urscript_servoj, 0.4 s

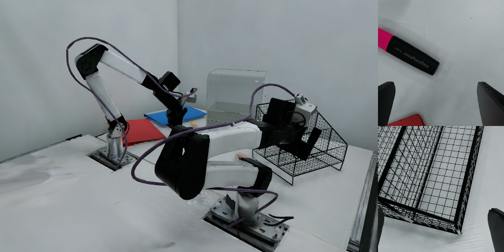R joints -18 19 13 -10 -6 9, 242 -343 161, 95 -14 -29, -20 -97 -17, 90. L joints -20 69 36 -16 8 26, 272 172 102, 53 -40 -75, -75 -63 -20, 70. Camera -548 -538 516, 72 58 -37, 63 -78 0
servoj([-0.3162, 0.3324, 0.2236, -0.1757, -0.0998, 0.1540]) # right
rq_move(0) # right
servoj([-0.3490, 1.2025, 0.6356, -0.2804, 0.1338, 0.4614]) # left
rq_move(56) # left

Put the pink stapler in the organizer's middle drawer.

servoj([-0.7116, 1.6039, 1.0238, -0.4068, 0.2207, 0.7206]) # left
rq_move(95) # left
